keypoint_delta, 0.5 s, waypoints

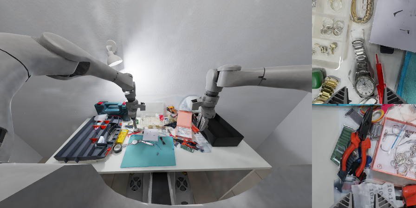R 294 430 426, 0 100 0, 4 0 100, 26. L -170 524 546, 0 100 0, 19 0 -98, 45. Base. Camera 585, 0 50 86, 100 0 0

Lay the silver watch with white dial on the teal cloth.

R500500500500500496500500505 L493506499502501497499501505 B500500500
